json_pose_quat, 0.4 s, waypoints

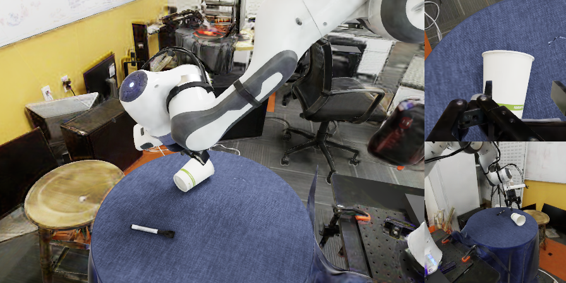R 634 -138 118, -22 -49 -84, -91 41 -1, 71. Camera 475 479 631, 14 -80 -58, -98 -20 4
{"arm": {"position": [0.634, -0.138, 0.118], "rotation": [0.235, 0.519, -0.807, 0.155], "gripper": 0.071}}

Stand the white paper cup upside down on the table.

{"arm": {"position": [0.652, -0.128, 0.090], "rotation": [0.313, 0.487, -0.793, 0.191], "gripper": 0.070}}
